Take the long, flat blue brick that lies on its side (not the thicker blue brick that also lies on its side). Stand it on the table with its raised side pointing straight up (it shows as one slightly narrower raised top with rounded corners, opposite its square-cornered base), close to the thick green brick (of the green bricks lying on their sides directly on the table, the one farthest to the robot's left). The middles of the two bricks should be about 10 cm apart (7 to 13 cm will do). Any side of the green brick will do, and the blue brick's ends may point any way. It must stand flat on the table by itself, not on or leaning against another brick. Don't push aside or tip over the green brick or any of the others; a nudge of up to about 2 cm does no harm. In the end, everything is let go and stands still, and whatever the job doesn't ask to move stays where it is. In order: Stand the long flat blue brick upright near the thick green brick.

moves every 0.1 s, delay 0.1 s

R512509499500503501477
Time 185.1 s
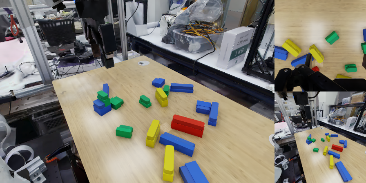C534 R473545354500600499447501585088e373465288

R524517499499506503477
R536524498499509504480
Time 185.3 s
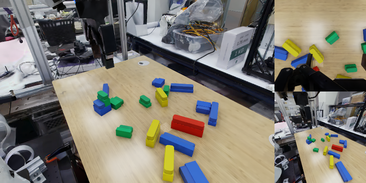C534 R474546354500600499447500585080e374464289

R544529498498511504490
R549530499498512505500
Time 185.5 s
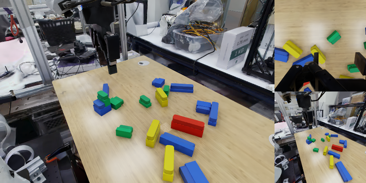C534 R477549353498600499451500587065e377463291

R550528501498512505500
R551527501497512505500
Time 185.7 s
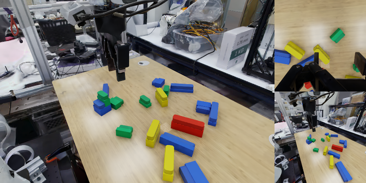C534 R483554352496600499455499589065e383461295

R551527502497513505500
R550526502497513505500
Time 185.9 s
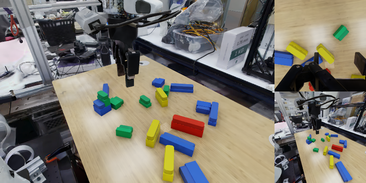C534 R489559352493600498460499592065e390460299

R550527502497513505500
R550528502497514505500
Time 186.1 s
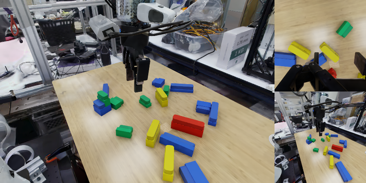C534 R494563351491600497466500594065e398459303

R549528502497514505500
R549530502497515505500
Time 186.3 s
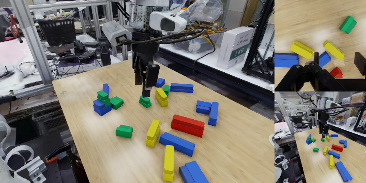C534 R500567351488599495471501596065e405460307

R549531503497515506500
R548531504498515506500
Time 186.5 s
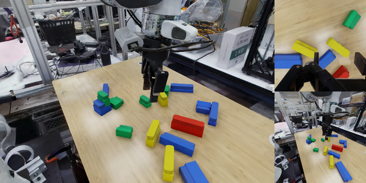C534 R506572350486599494478503597065e413461311

R548532504497516506500
R547532503496517506500
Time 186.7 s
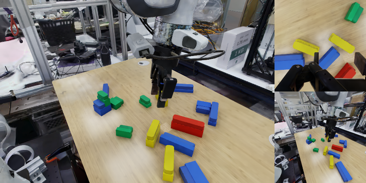C534 R511576350483598493484504599065e420463314

R545531502496517507500
R543532502495518508500
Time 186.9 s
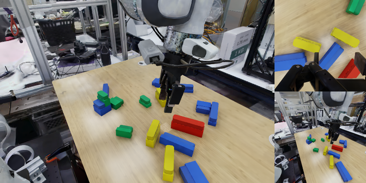C534 R517582350481598493492506599065e428466317

R542532501495519509500
R537529501495517508500
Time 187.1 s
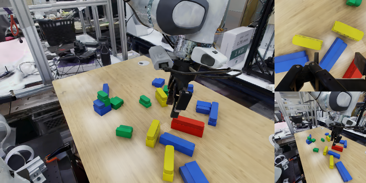C534 R523587349477597492500508600065e435470320

R536530501494518508500
R535532501493520509500
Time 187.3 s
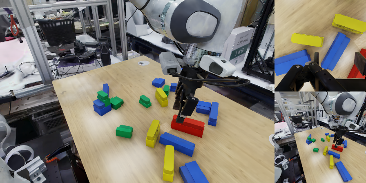C534 R527592349474596491507511599065e442474323

R528524502494517508500
R528526501493518508500
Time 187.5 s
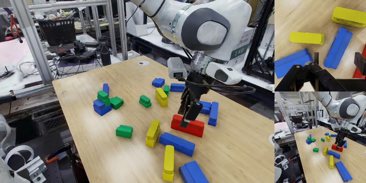C534 R531596348470595490515515598065e447479325

R526526501492518508500
R521520501493515507500
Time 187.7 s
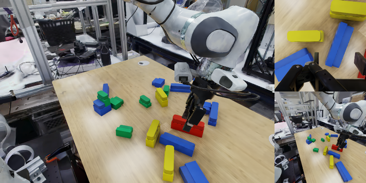C534 R534601348467594489523519596065e453484327

R519520501493515506500
R516518501494515506500
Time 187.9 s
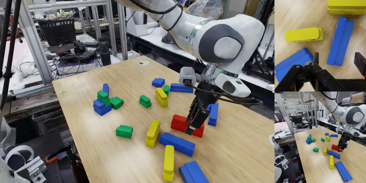C534 R537605347463592488529524593065e457489328

R513516501494515506500
R511511501495512505500
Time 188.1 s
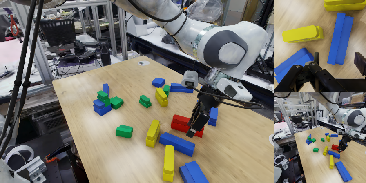C534 R538608347461591487534527590065e460493329

R509509501495511505500
R507507502496510504500
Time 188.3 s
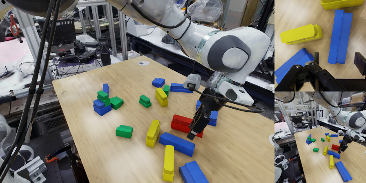C534 R539610347458590487538531587065e462497330

R506506502496510504500
R505506502496509504500
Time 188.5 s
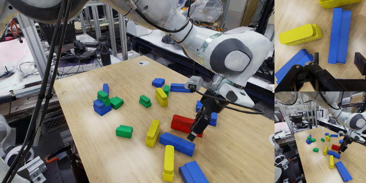C534 R539612347457589486541533585065e464499331

R505506501496509504500
R505506501497509504500
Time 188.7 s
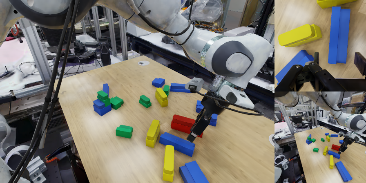C534 R540613346455588486544536583065e465501331

R504504502498508504500
R504501502499506503500
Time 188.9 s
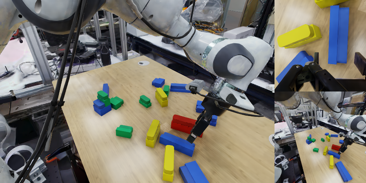C534 R540615346454588485546538581065e466503331

R504498502500504502500
R503496502500503502500
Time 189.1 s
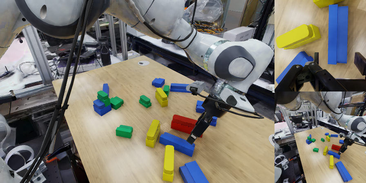C534 R540616346453587485547539579065e466505331

R502495503500503502500
R502495502500503502500
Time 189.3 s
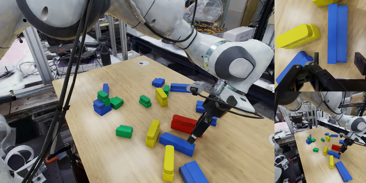C534 R540616346453587485547539579065e467505331

R502497502
R502499501
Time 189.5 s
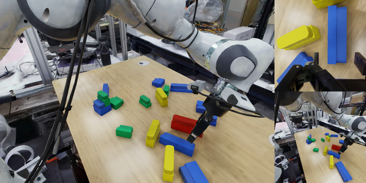C534 R540615347452587486548539578065e467506331

hold
hold
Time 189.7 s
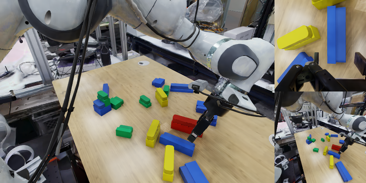C534 R541614347451586487548539578065e467506331

hold
hold
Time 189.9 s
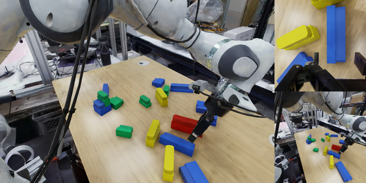C534 R541615347451586487548540578065e468507331

hold
hold
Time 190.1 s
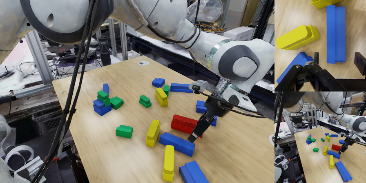C534 R541615347451586487548540578065e468507331

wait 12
R499501499
R498504497
R498505497
R498508496
R498510494
R498511494
R499513494
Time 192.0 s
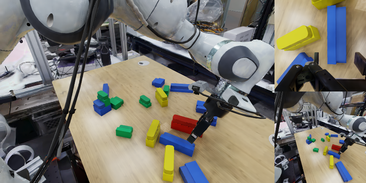C534 R540615346451586486548540578065e468507331

R500514494
R501514494
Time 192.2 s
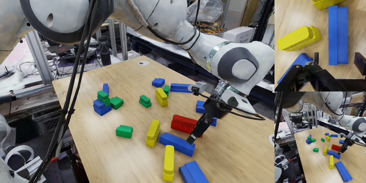C534 R540616346450585486548541578065e468507331

R502516494
R502517494
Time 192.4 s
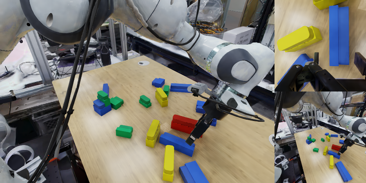C534 R539617345450585486548541577065e468507331

R502517494
R502517494
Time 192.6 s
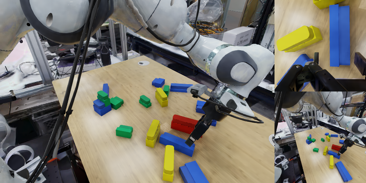C534 R539618345450585486548541577065e468507331

R502518494
R503517494
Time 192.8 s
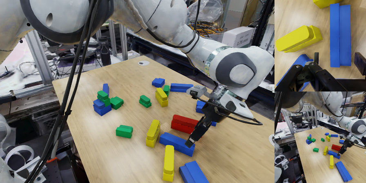C534 R538619345450585486549541577065e468507331

R503517494502498498500
R503518494502498498500
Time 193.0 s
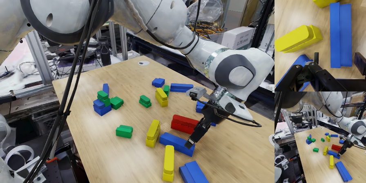C534 R538620344450585486549541577065e468507331

R503517494502498498500
R503515495502498498500
